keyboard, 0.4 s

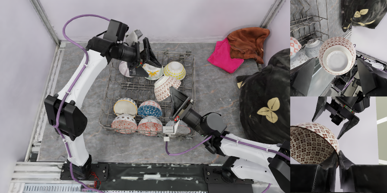R 86 684 394, -78 -23 58, 4 -95 -32, 5. L 15 681 490, 81 57 13, 58 -81 -6, 80. Camera 978, -2 88 48, 100 2 0

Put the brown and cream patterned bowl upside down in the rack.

R> x5 L> d8 f8 s11 k1 j1 z2
